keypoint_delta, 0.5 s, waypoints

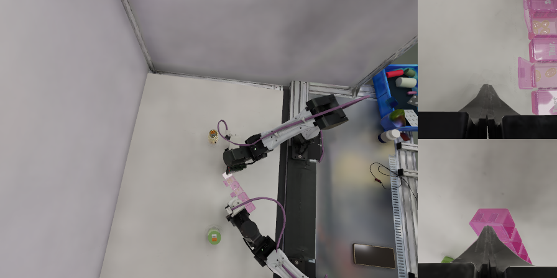R 88 1010 138, -39 92 -7, 90 40 15, 0. L 88 998 -2, -49 49 73, 82 -2 57, 0. Camera 1044, 0 96 27, 100 0 0

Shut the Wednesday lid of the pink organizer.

R501507500506504503506503503 L492497513500493505500492505
